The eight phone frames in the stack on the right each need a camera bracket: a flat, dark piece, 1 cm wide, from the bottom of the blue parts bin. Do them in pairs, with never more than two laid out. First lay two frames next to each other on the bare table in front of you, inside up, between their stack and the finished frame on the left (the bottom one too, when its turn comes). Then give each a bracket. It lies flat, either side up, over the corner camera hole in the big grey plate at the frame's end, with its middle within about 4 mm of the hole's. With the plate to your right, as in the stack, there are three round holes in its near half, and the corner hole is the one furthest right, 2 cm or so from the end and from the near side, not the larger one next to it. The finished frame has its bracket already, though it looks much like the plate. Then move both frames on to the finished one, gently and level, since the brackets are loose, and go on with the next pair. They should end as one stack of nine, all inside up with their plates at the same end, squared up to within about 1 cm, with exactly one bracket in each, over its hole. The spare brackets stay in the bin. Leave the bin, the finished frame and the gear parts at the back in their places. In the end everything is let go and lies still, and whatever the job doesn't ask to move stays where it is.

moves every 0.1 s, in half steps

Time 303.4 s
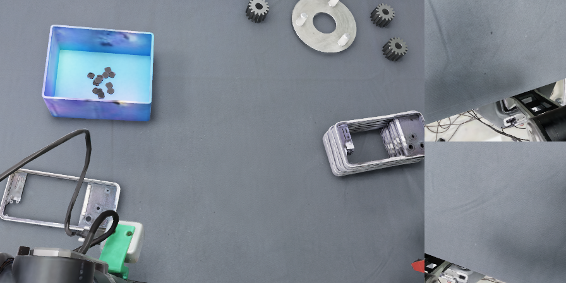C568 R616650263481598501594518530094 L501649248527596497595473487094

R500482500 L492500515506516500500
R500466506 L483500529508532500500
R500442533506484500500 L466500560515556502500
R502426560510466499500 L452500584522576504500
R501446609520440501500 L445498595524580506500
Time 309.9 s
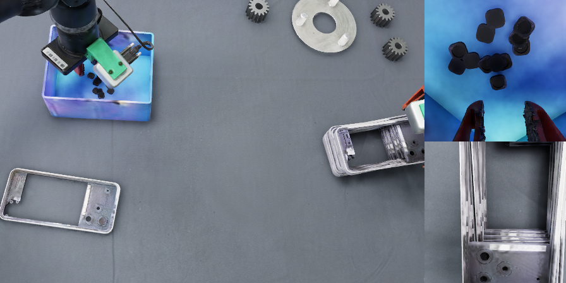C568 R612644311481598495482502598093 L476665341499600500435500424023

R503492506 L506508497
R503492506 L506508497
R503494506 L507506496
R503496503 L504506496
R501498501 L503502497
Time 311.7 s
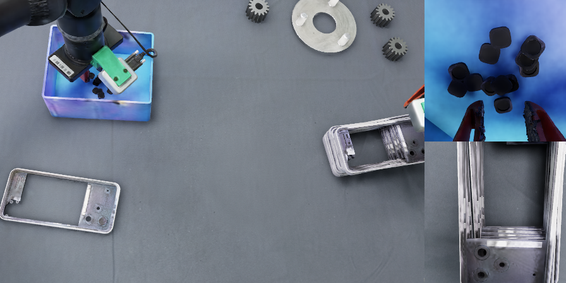C568 R612643312481598495482501598093 L478669340500600500435500424023

L500508500
L499508501
L499510501
L497508500
L497508500
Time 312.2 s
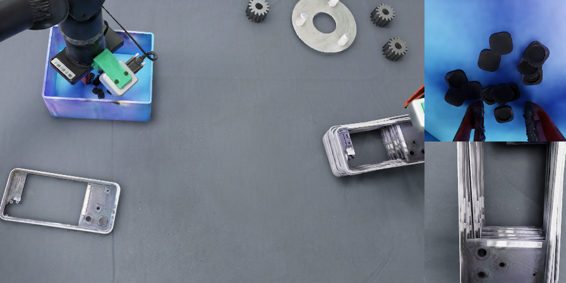C568 R612643312481598495482501598093 L478671340500600500435500424023

L499508501
L499508501
L499510501
L500500500
hold
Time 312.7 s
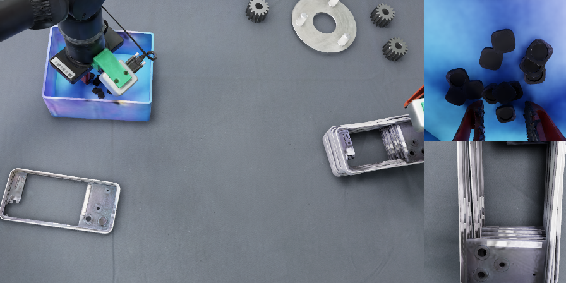C568 R612643312481598495482501598093 L478671340500600500435500424023

hold
hold
R494510500 L497502500500500500477
R489522499 L497502500500500500477
R476544497 L499502501500500500490
R466562495500502500500 L500502500500500500492
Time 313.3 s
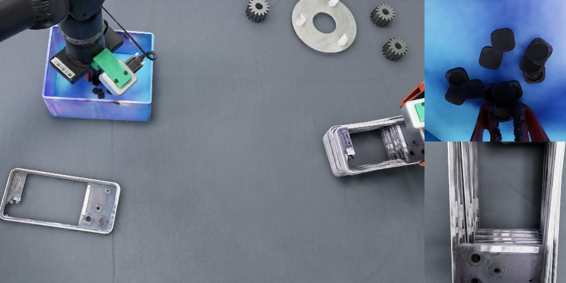C568 R611646312482598497481500598093 L478671340500600500435500424009

R469562493 L500502500500500500492
R481554490 L501500499500500500492
R492538494
R496528496
R496516496
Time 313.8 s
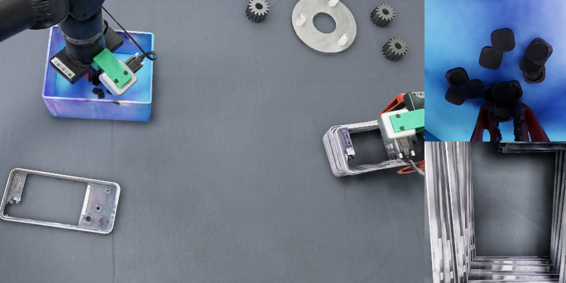C568 R608656312482598497482500598093 L478671340500600500435500424009

R496510498
R497504500500500503474
R497504500500500503474
R497504500499502501485
R497504500499502501489
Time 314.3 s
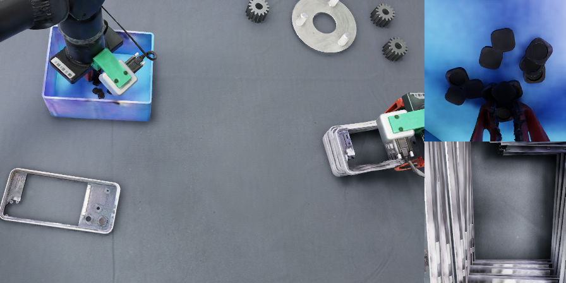C568 R607656312482598497482500598080 L478671340500600500435500424010

R500504500500502500489
R499504499500500500489
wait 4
R497486497
R496468496
R467460500500502500490
R442460504
R396470513503502500490
R366480513
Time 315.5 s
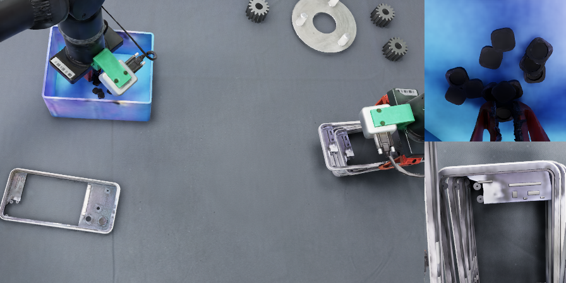C568 R595653311481598496488502599080 L478671340499600500435500424010

R345486513501498501490
R343486514503500500490
R342486513503500500490
R344486511503498500490
R351498510503498500490
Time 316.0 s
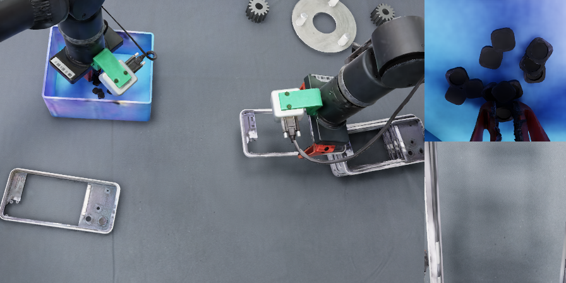C568 R561653314481598496492502600080 L478671340499600500435500424010

R359512508503500500490
R398548503
R432574496
R468580486
R489566488
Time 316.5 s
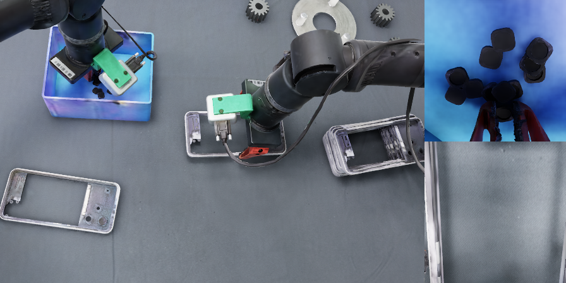C568 R543666316481598498492500600080 L478671340499600500435500424010

R497538494
R501520499
R500504503
hold
R501502501500500500515
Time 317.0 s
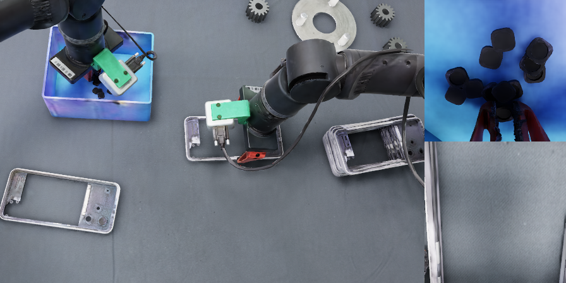C568 R544670316481598498492501600080 L478671340499600500435500424010

R501502501500502500515
R503502500500500500511
R500496503
R501494504
R501494504
R500496503
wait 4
R500484500
R500468500
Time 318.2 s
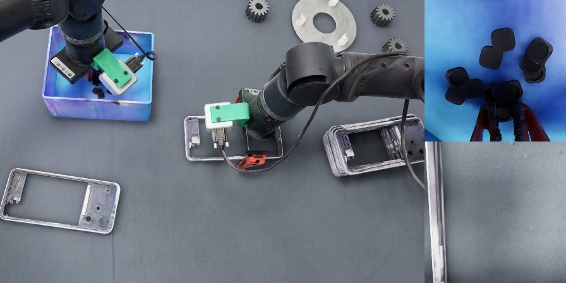C568 R543670315481598497492501600093 L478671340499600500435500424010

R500428503
R501394507
R528388513
R552396516507500499500
R598436514504500499500
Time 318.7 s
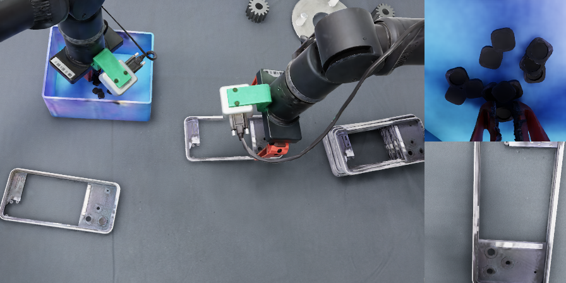C568 R547649313480598497490501599093 L478671340499600500435500424010

R628466511503498497500
R651488510500500497500
R654496504500500497500
R656496503501500499500
R653496500
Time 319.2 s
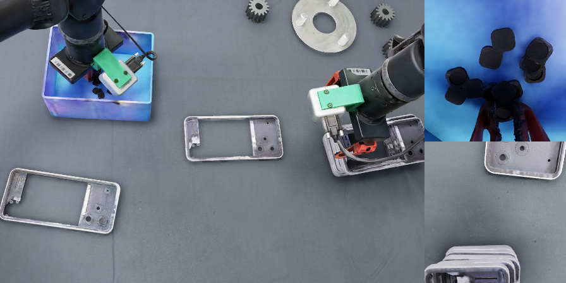C568 R575645314481598498484499599093 L478671340499600500435500424010

R653496500499502499500
R650496500
R630496499499504499500
R611496498500502500500
R577498499
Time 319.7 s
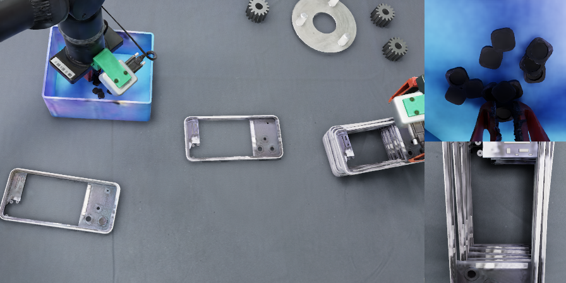C568 R608644313482598497481499598093 L478671340499600500435500424010

R551498497
R524498497
R509500498
hold
hold
R493510498
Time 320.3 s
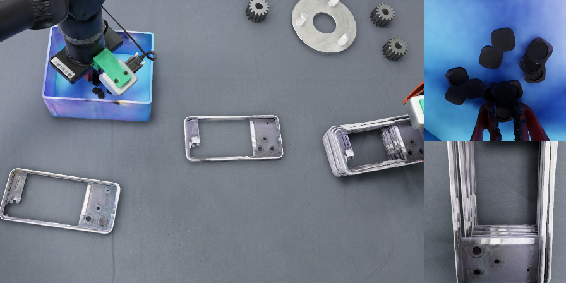C568 R612644313481598497482499598093 L478671340499600500435500424010

R488522495500498500500
R479546495499496499500
R471564491497494500500
R475564490
R485556489
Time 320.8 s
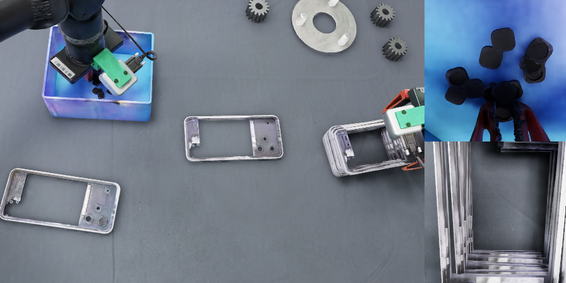C568 R608654313481598496480500598093 L478671340499600500435500424010

R495538494
R499526496
R499514499
R500508500
R500504500500500500474
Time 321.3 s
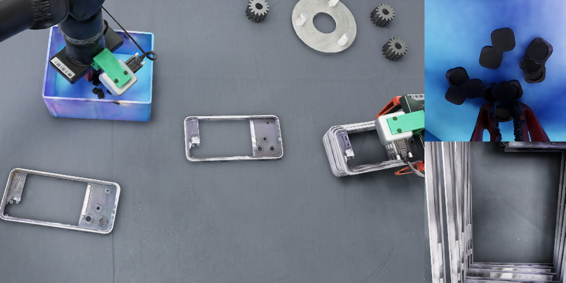C568 R608658312481598496480501598093 L478671340499600500435500424010

R499502499500500500474
R500502500500500500485
R500502500500500500489
R500502500500500500489
R500502500500500500489
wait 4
R497486497
R496468496
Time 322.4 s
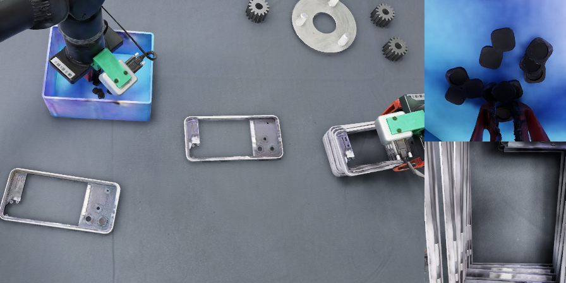C568 R608658312481598496480501598080 L478671340499600500435500424010

R470460487
R446458481501504499490
R404470471503504500490
R375482459503502500490
R358490450501500501490
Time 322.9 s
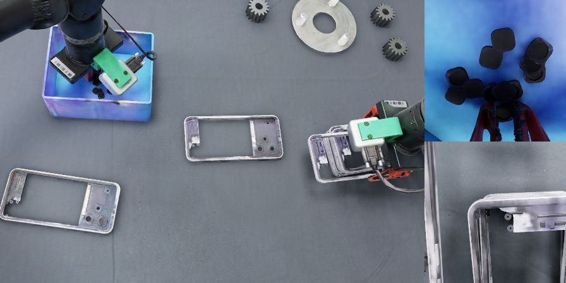C568 R590653305482598497488501599080 L478671340499600500435500424010

R351494445500498503490
R353494444501498501490
R352496439500500500490
R355504440500498503490
R359512441500498503490
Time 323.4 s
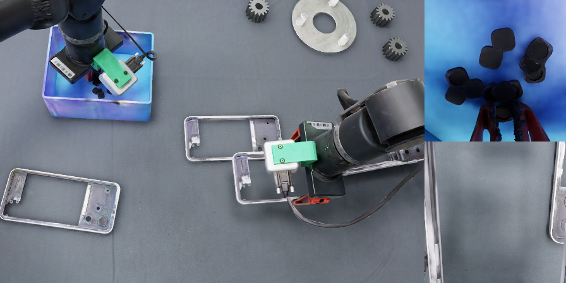C568 R558653294481598499492500600080 L478671340499600500435500424010

R395546452
R423574462499498501490
R463578471
R491566481
R502542490
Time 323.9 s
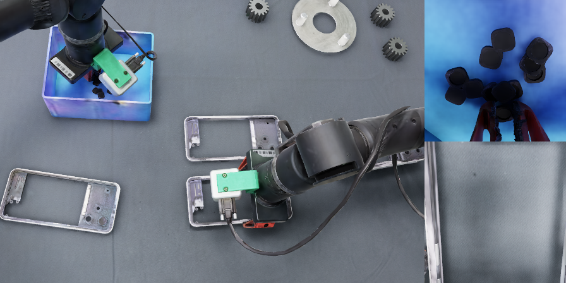C568 R545668288481598499492500600080 L478671340499600500435500424010

R503526497
R501510499
hold
R501500501500500500515
R503500503500502500515
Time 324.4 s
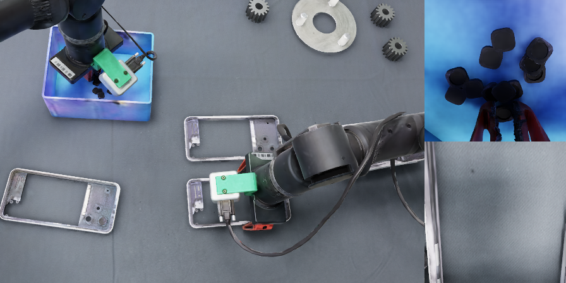C568 R545670288481598498492500600082 L478671340499600500435500424010

R501500501500500500511
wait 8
R500484500 L500490500
R501468499 L499478501
R504428502 L503438503
R505396509 L501402504
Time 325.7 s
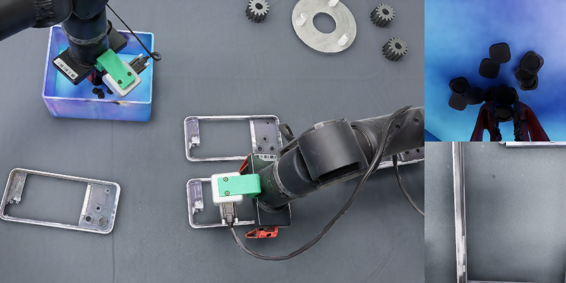C568 R545662285480598495492503600093 L480667339500600498434499425010

R532396530 L517382504504492499492
R560412543506498497500 L536386495504484496492
R600450558506500497500 L578428470503474492492
R623474565504498499500 L606462456502466490492
R641492567 L622484444501466489492
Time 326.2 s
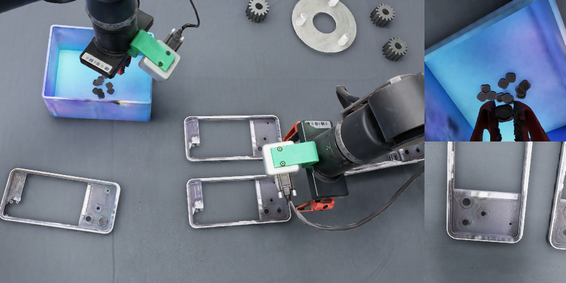C568 R559648293480598497486500599093 L491650334504600500453502412010

R645494566500502497500 L626492443499464490492
R644494565 L635494441498466489492
R644492565503504497500 L638494441496466487492
R641492562501502499500 L635496441496468487492
R641492562 L635498441498468489492
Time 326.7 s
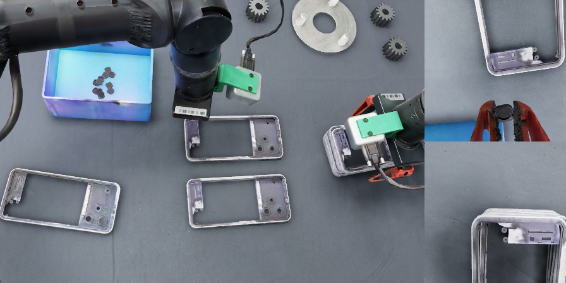C568 R592648307481598495480501598093 L523650319513599501494502400010

R625494552500506497500 L632516449496474490492
R607494544 L627532459498482491492
R572494529501504499500 L605548473497490494492
R546494521 L587554486499496496492
R522496510 L554542497
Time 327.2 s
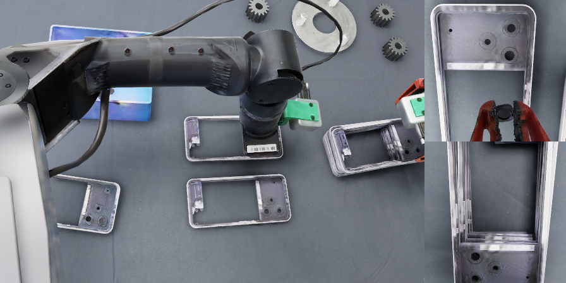C568 R611647314482598496481501598093 L546659312518598502507501400010

R510498505 L537528499
L517510504
L508500503
L504494504
L503494506
L503494506
L503494506
L503496506
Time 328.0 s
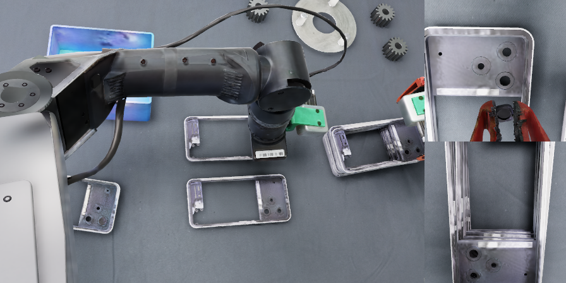C568 R611647315482598496481500598093 L550663311518598502508500400010

L503498503
L500496503
hold
hold
hold
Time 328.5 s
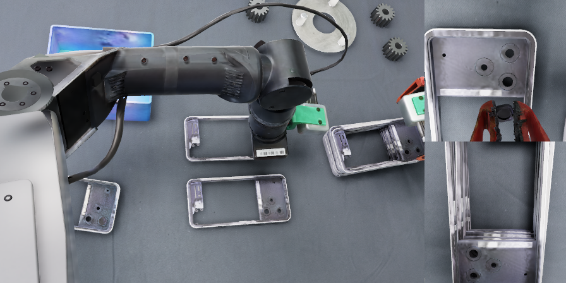C568 R611647315482598496481500598093 L551663312518598502508501400010

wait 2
L509508498
L517516498
L530526495
L537534488
L532530485
L523520487497498500492
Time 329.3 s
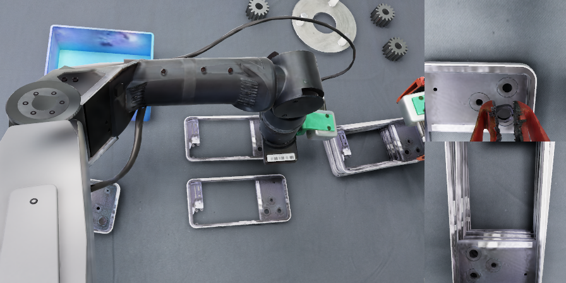C568 R611647315482598496481500598093 L556667311518598502507501400010

L515514492
L512512495
L506510495
L503508495
L502506496
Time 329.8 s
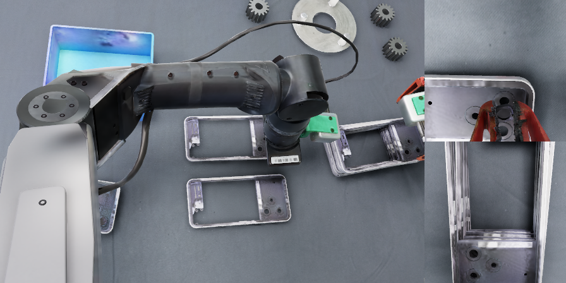C568 R611647315482598496481500598093 L558669311518598502508501400010

L502506496
L502506496
L502504496
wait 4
L500500500500500500514
L500500500500500500510
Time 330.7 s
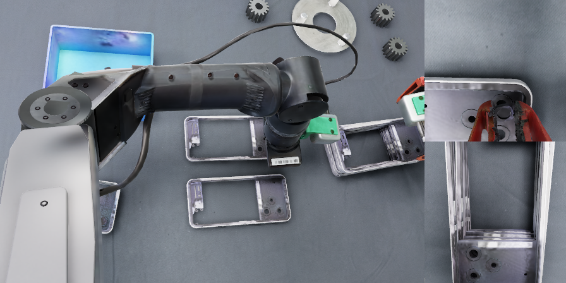C568 R611647315482598496481500598093 L558669311518598502508501400011

L500500500500500500507
hold
hold
hold
L500484500
L500466500
